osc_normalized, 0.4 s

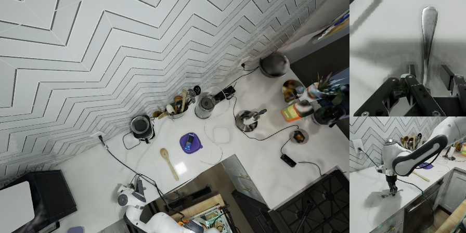R 474 379 17, -2 0 -100, -99 14 2, 43. Camera 580 -12 1516, 23 -9 -97, -37 -93 0

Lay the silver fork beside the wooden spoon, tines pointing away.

[-0.003, 0.002, 0.001, 0.000, 0.000, 0.000, 0.01]
